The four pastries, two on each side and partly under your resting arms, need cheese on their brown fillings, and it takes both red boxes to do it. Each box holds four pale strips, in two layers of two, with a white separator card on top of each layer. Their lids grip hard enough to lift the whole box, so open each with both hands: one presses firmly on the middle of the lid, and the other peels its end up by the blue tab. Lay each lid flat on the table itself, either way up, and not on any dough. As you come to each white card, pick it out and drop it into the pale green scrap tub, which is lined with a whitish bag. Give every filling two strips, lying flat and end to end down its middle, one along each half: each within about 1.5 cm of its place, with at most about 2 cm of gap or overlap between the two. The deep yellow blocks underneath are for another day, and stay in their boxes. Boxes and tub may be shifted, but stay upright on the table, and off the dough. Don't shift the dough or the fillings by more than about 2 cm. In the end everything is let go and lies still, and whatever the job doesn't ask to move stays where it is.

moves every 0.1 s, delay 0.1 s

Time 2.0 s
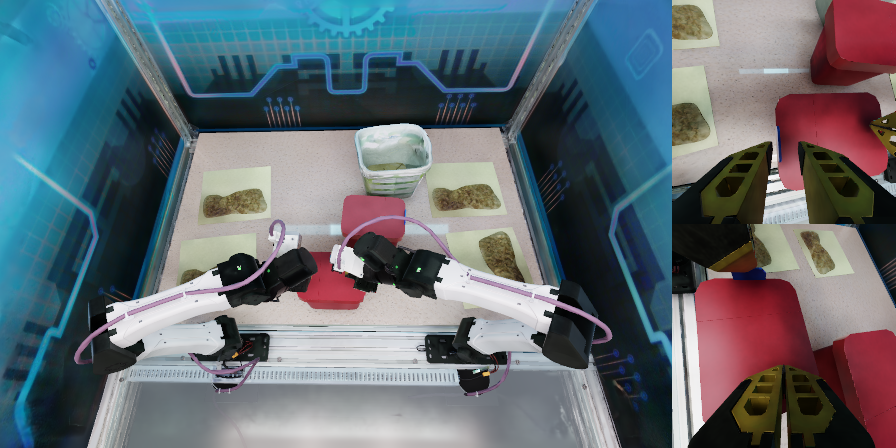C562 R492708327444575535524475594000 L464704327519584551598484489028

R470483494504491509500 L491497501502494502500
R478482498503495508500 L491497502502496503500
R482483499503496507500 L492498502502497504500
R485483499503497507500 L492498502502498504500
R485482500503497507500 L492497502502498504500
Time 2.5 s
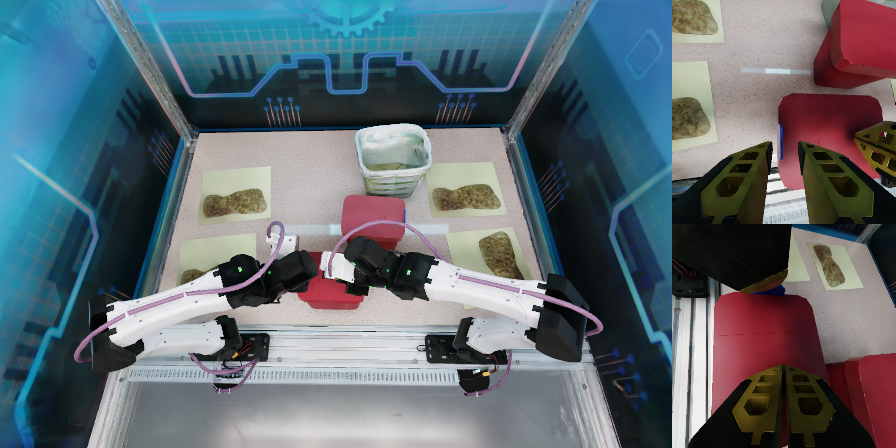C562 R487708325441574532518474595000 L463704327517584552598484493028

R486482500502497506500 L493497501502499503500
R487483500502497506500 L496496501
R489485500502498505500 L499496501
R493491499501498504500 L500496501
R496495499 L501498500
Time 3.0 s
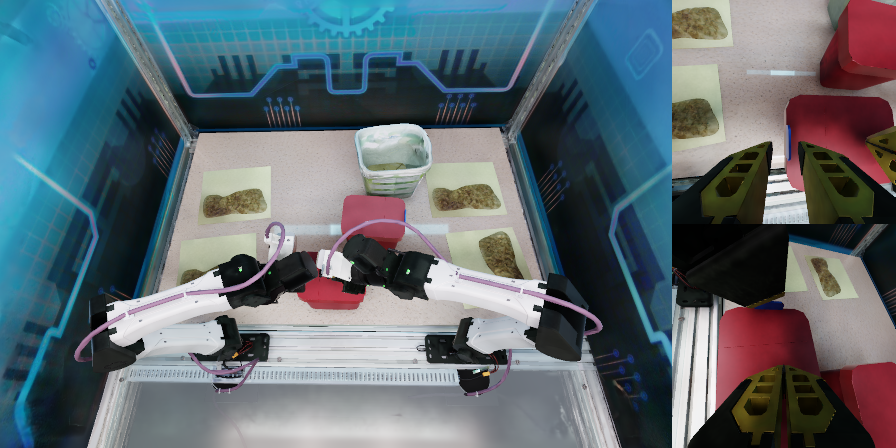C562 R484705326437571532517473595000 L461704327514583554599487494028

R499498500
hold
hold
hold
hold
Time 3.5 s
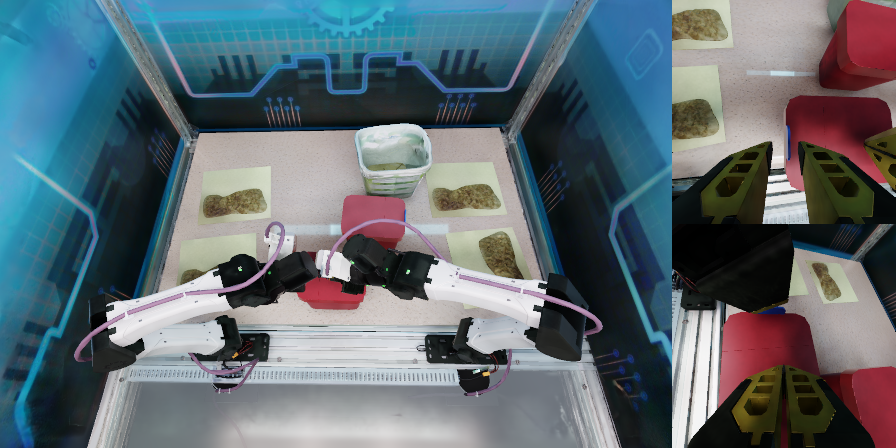C562 R483704325435570531516473595000 L461704327514583554599487494028

R502508502 L503506502499499503500
R503517503500502500500 L506512503497499506500
R503524503 L507518503496499509500
R506532501 L505520503496499510500
R511535499498502494500 L503518502496499508500
R514535498496502492500 L502516501497499507500
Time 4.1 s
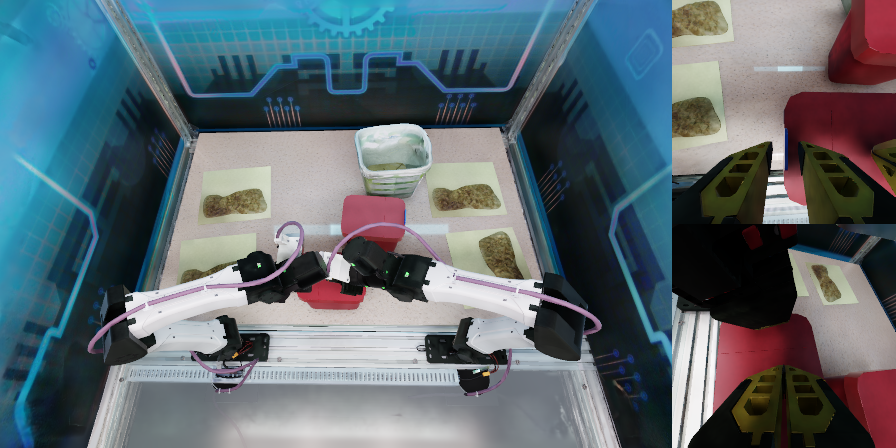C562 R482706325434568532517472595000 L463708328506586551600496495028

R527549491493502484500 L502510501498499504500
R540565485489501476500 L501505501
R560581475484501466500 L500505500499500501472
R582602465479501454500 L500505500499500501472
R580600465479501455500 L500503500499500501489
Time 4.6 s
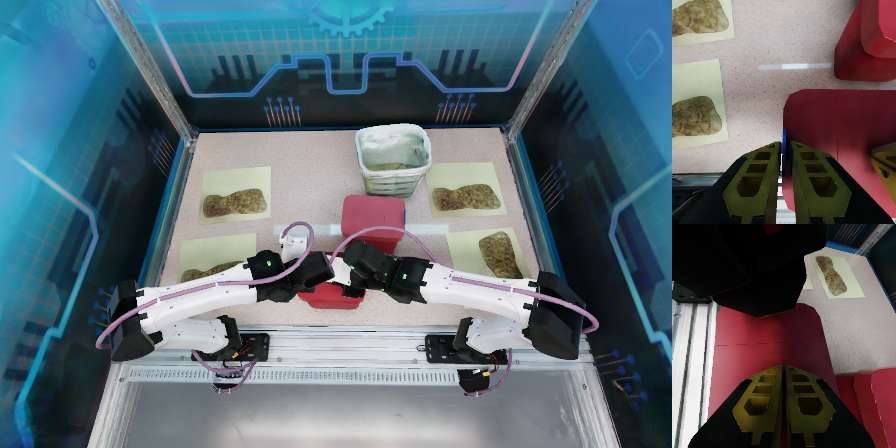C562 R483711325436570531516473595000 L463711328501587550600501496011

R580595465480501456500 L501502500499500499500
R578593466480501457500 L502494500
R578593466480501457500 L502487500
R578593466480501457500 L504479500
R578593466480501457500 L507471500
R579593466480501457500 L509467500500500497498
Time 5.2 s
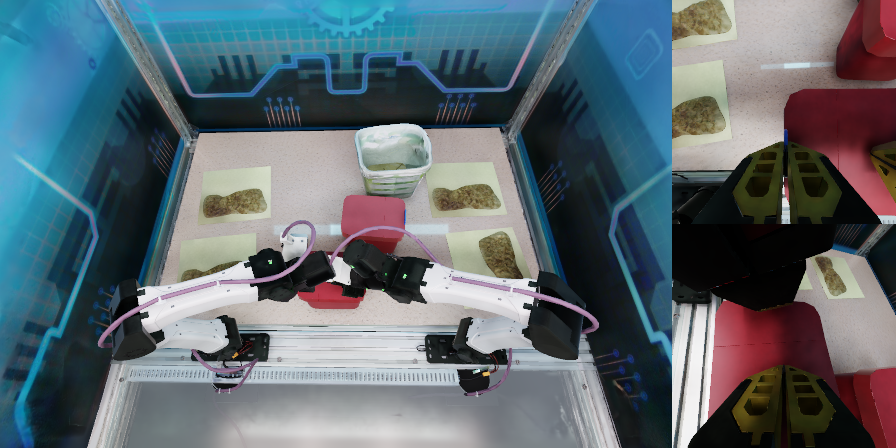C562 R483711325436570531516473595000 L463710328499587549600503496003

R579593465480501456500 L509468500500500496498
R579594465480501456500 L507478501
R581595467481502454500 L509482502502501496498
R582595468482502454500 L510484503503501495498
R583596468482502454500 L510485503503501495498
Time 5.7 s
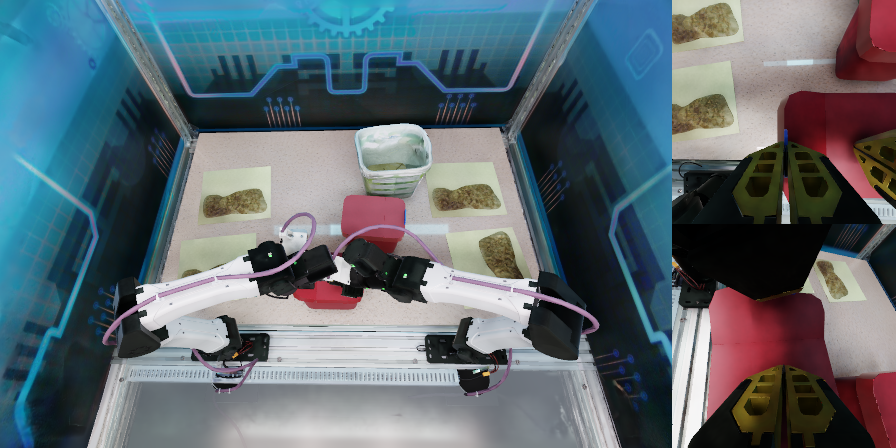C562 R482710325433569529516475596000 L463704327497588547600506497003

R583596468482502453500 L510485503503501495498
R583596468482502453500 L510485503503502494498
R583596468482502453500 L510487504503502494498
R583596468482502453500 L510488504503502494498
R583597468482502453500 L510489504503502495498
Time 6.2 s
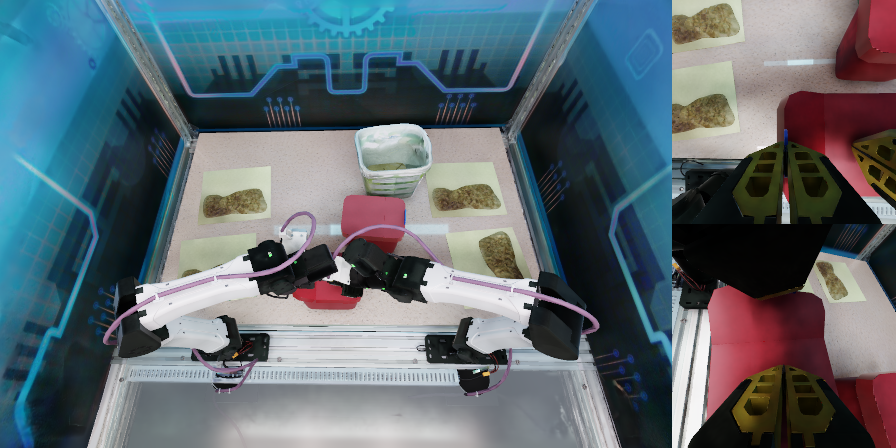C562 R482710325433568529516475596000 L463703327496588546600506497003

R583597468482502453500 L510490503503502495498
R583597468482502453500 L509492503503502495498
R584598468482502452500 L509492503503501495498
R584598468482502452500 L509493504503501495498
R557570481488503467500 L509493504503501495498
R531542493495503481500 L509493503503501495498
R520521499499503489500 L509493503503501495498
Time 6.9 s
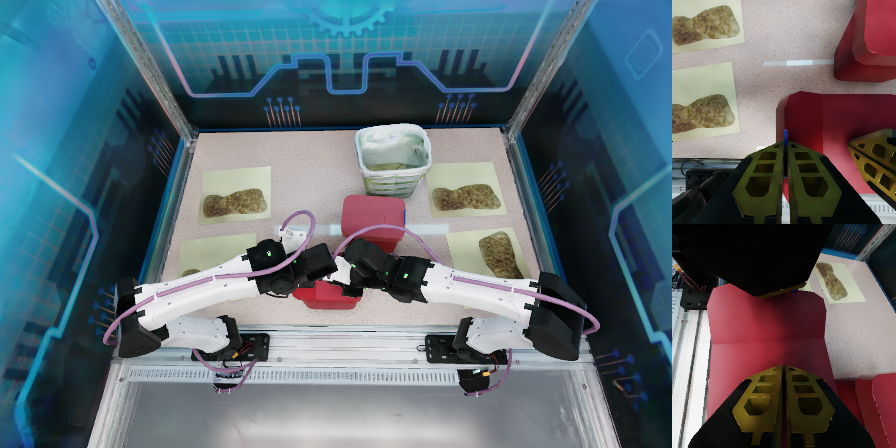C562 R482709325432568529516475596000 L463702327497588547600505497003

R508500504503503498500 L508496503503501496498
R519489499502503496500 L511493502502501496498
R528477493500503495500 L514491501501500496498
R539473486499502493500 L522481500500500496498
R547474481498502492500 L522479499
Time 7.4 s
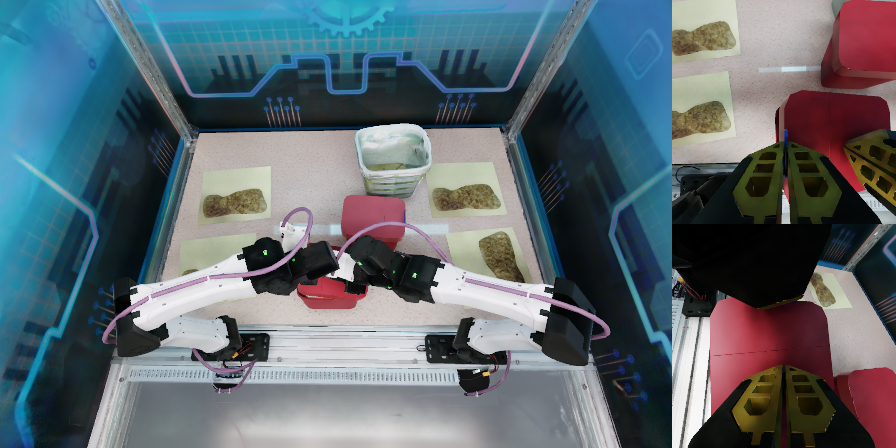C562 R484701325431564533519472594000 L467695328504586551600499495003

R548488496491511490500 L520477498496498505498
R546504511485519489500 L515475496495497508498
R545518526479530488528 L505473496496496507498
R547528533474537488528 L501471494498497504498
R549531533473541488519 L481484506497497505498
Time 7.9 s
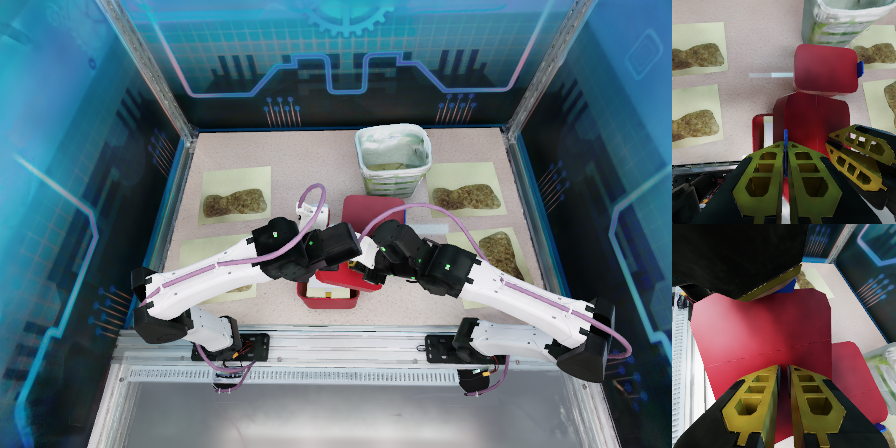C562 R496688329435565539534479592017 L479678329508584553600494493003

R554538534472544487500 L471488520497497503498
R558543533473547487500 L458499538496498503498
R558537532476548489500 L448504550496499503498
R555525532482549493500 L445511553497502504498
R552517533486550496500 L449523552495506506498
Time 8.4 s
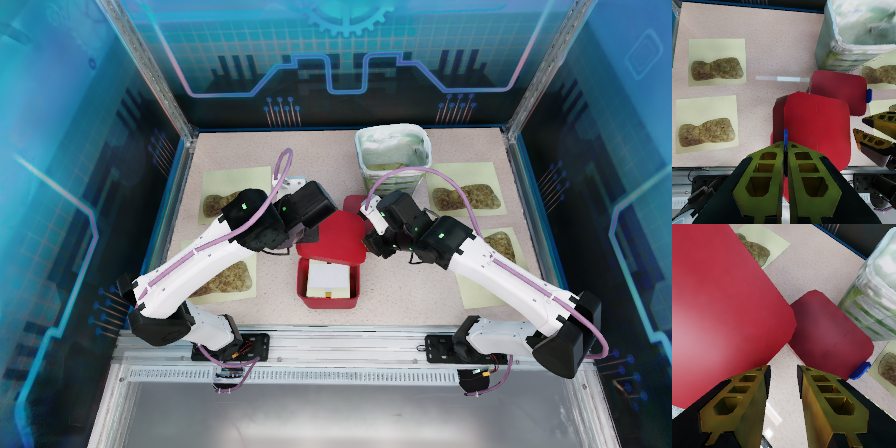C562 R510694346461579547575498566027 L466670343505583555600494501003

R552516534490550498500 L457539548493509506498
R552517535492551499500 L461549547492510505498
R549518531495547500500 L468566536492510504498
R544517527497544500500 L476574528494510501498
R537517520499533499500 L486582518495509499498
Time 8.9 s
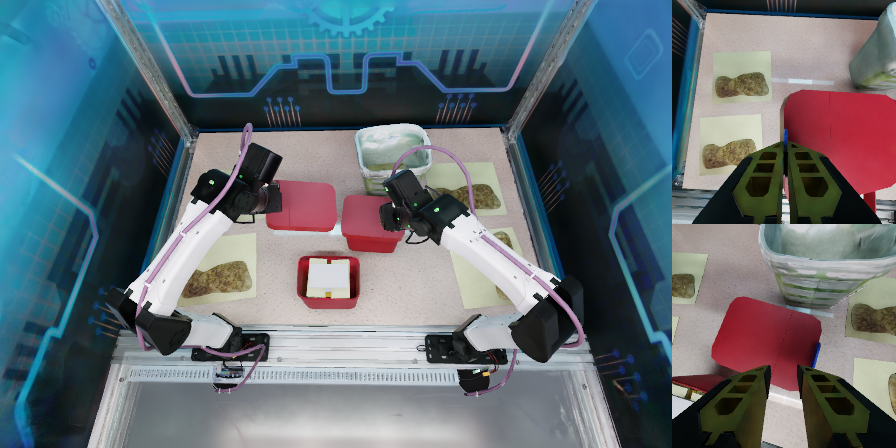C562 R524698361486583554598506516027 L445682363498585552600501503003

R530515516500524498500 L492583514497508498498
R523513511501515498500 L497579511499506497498
R518513506500510497500 L499575508499505496498
R515514502499507496500 L500566505500503496498
R514516498498506495500 L500562504500502496498
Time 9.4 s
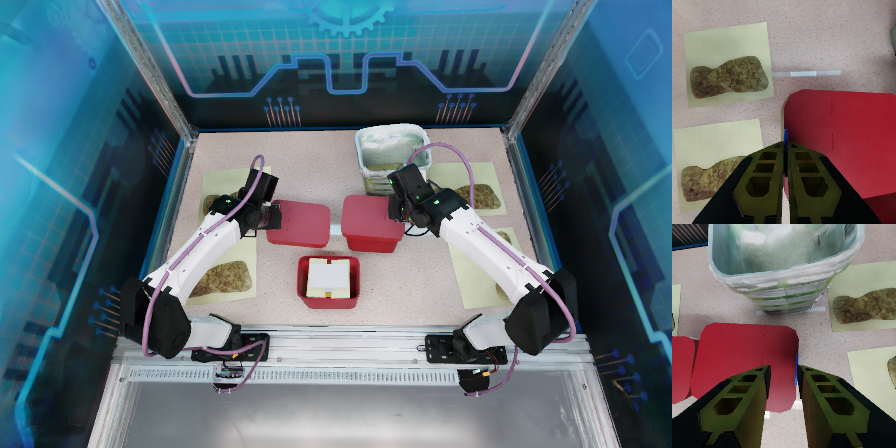C562 R530700367494582557600509497027 L441708367498587549600504497003

R514517497497506495500 L500560501498501496498
R514517496497506494500 L498561498496501497498
R514517496497506494500 L497556496495501497498
R514517496496506494500 L497551493495501497498
R512515496497505495500 L497543491495501498498
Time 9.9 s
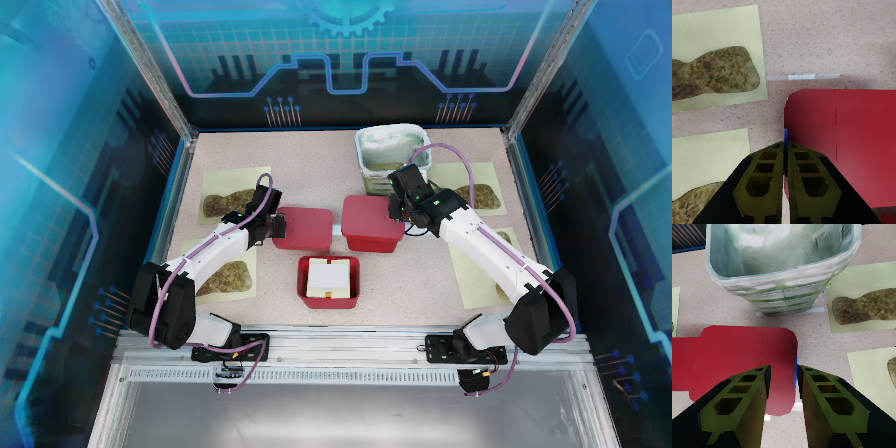C562 R530701367496582557600508495027 L442725371500585553600502496003

R509509497498503497500 L496537489495500498498
R507504497499502498500 L496531488494500498498
R504500498 L495529486493500498498
R502499498 L494529484492500499498
R501499498 L493529482491500499498
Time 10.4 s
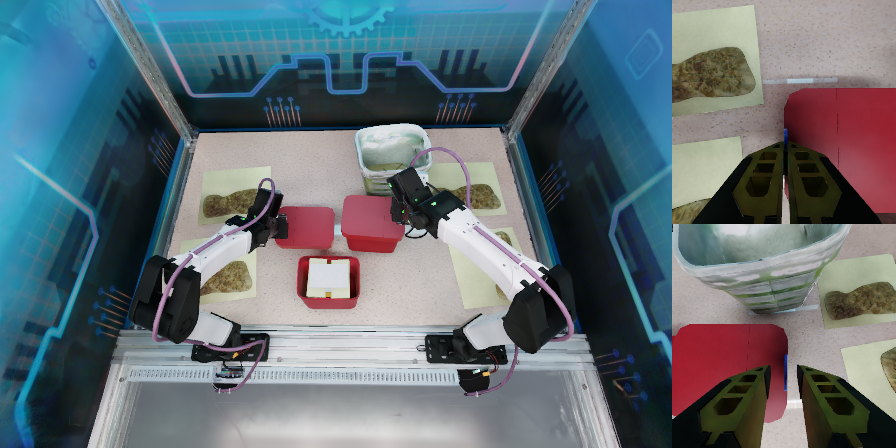C562 R533704367501583556599505491027 L442728373502583556600501496003

R500499498 L493530481490500500498
R500499498 L492531481490500500498
R500499498 L493527482491500500498
R500499498 L495517487494500499498
R500499498 L499506494497501499498
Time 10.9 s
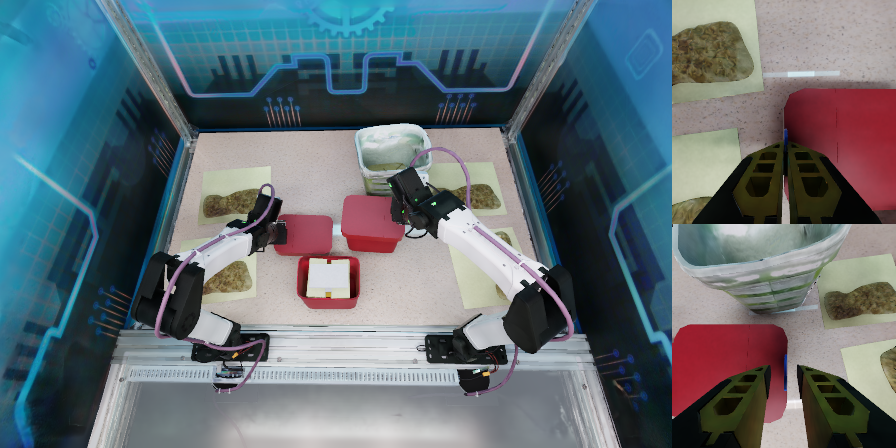C562 R533704367501583556599505491027 L441735369501586550600501496003

R500500498
R500499498
hold
hold
hold
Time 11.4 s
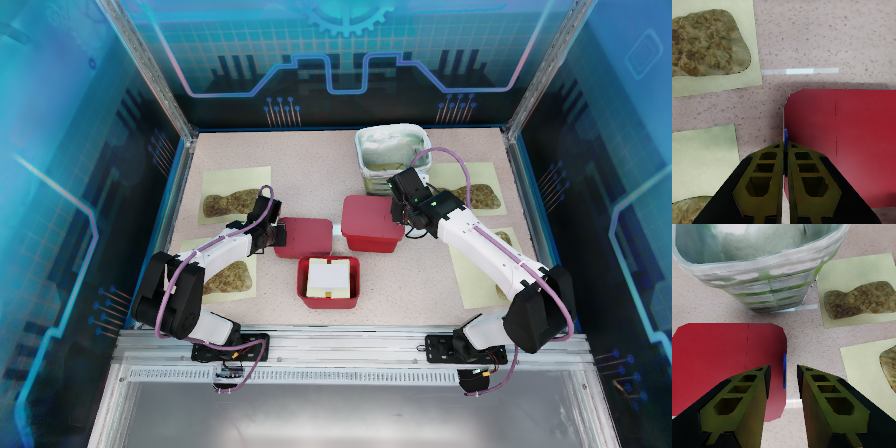C562 R533704367501583556600504491027 L441736368503587549600500495003

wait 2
L499504499498500501498
L499508498497500501498
L499510497496500502498
L499510497496500502498
L499507498498500501518
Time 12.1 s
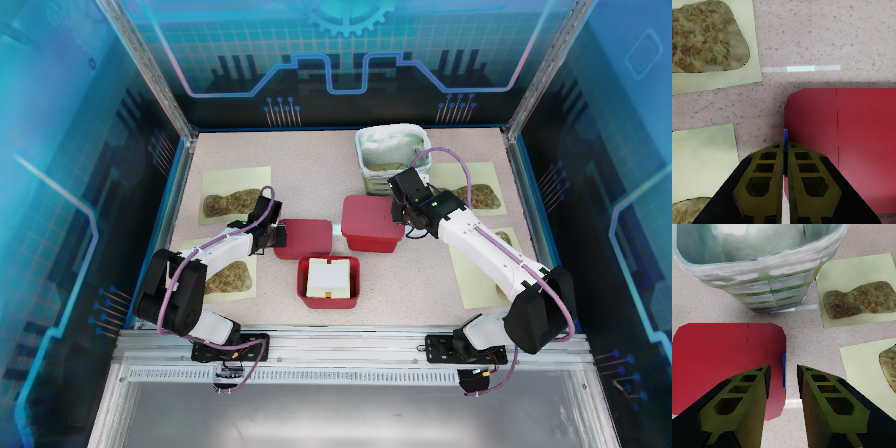C562 R533704366501583556600504491027 L440737368502588547600501495003

L500505498498500501518
L500504498498500501513
L500503499
L500503499
L500503499
L500502499
L500502499
L501493501502500499500
L502484503505500498500
L503470506510500496500
L504456508514500494500
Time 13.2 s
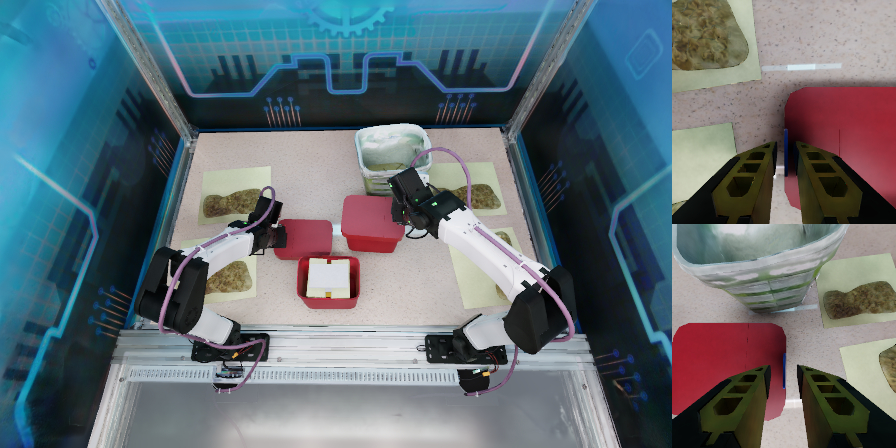C562 R533704366501583556600504491027 L440738368502588547600501495019

L516445507513501494500
L527444504509502496500
L547445502504510495480
L560445499502516494480
L564447496502520493494
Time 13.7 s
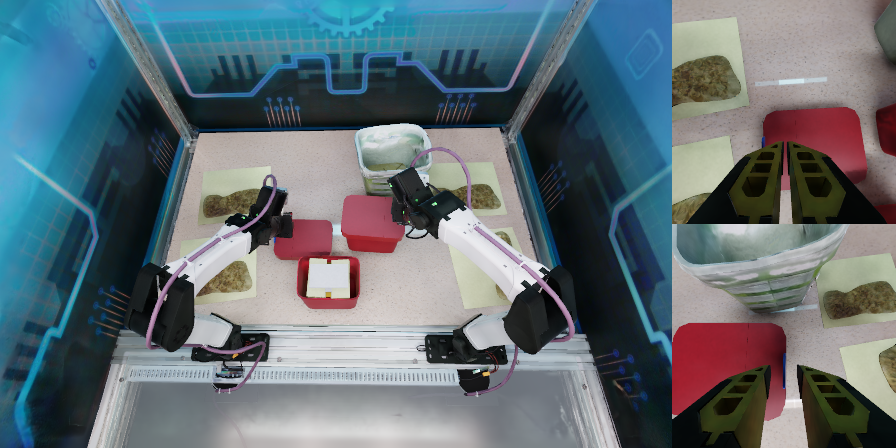C562 R533704366501583556600504491027 L449722371509582556599496489006

L567452493500523493500
L571461491501526494500
L575465491502527494500
L580474491505528493500
L584479492507527492500
